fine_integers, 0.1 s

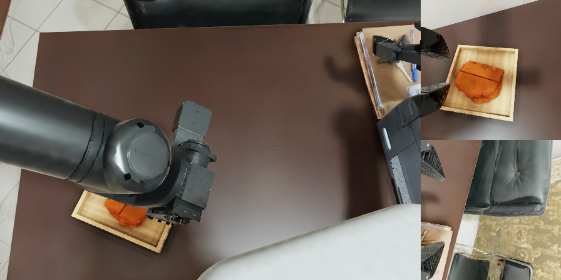R 595 -327 196, 77 24 -59, 30 -96 0, 92. L 276 190 162, 13 39 -91, -29 -86 -41, 36. Camera 146 64 831, 33 -1 -94, -4 -100 0
59513,-32669,19645,-26520,-3993,-13521,9240,27588,19028,16247,-26835,4313,-895,3647

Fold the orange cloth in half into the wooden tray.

59513,-32669,19645,-26520,-3993,-13521,9240,27323,19295,16826,-27086,4361,-898,3658
